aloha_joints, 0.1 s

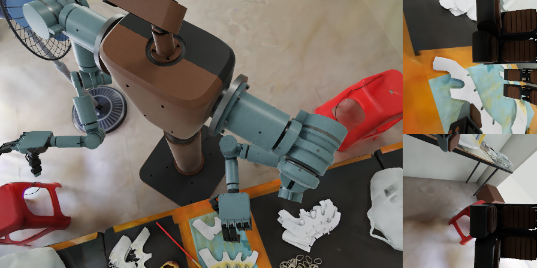R joints 110 -90 30 39 -67 -101 -18, 461 -442 90, 65 24 -72, -24 96 10, 145, tips -79 -43 124, -125 -204 91, -101 -218 86, -14 -82 62, 5 -92 53. L joints -75 -78 -17 94 101 -109 96, 214 356 50, 1 24 -97, 59 78 20, 58, tips -74 73 109, -82 140 115, -60 152 113, -12 82 61, 8 92 53. Torso joints 163. Base. Camera 259 255 1034, -28 -18 -94, -53 85 0
[-1.310, -1.353, -0.300, 1.634, 1.762, -1.895, 1.683, 0.39, -0.074, 0.073, 0.109, -0.082, 0.140, 0.115, -0.060, 0.152, 0.113, -0.012, 0.082, 0.061, 0.008, 0.092, 0.053, 1.924, -1.565, 0.517, 0.679, -1.165, -1.769, -0.313, 1.00, -0.079, -0.043, 0.124, -0.125, -0.204, 0.091, -0.101, -0.218, 0.086, -0.014, -0.082, 0.062, 0.005, -0.092, 0.053, 0.163, 0.000, 0.000, 0.000]

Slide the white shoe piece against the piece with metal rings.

[-1.316, -1.368, -0.311, 1.564, 1.749, -1.888, 1.618, 0.41, -0.074, 0.073, 0.109, -0.082, 0.139, 0.115, -0.059, 0.152, 0.113, -0.012, 0.083, 0.061, 0.008, 0.092, 0.053, 1.924, -1.565, 0.517, 0.679, -1.165, -1.769, -0.313, 1.00, -0.079, -0.043, 0.124, -0.125, -0.204, 0.091, -0.101, -0.217, 0.086, -0.014, -0.082, 0.062, 0.005, -0.092, 0.053, 0.163, 0.000, 0.000, 0.000]
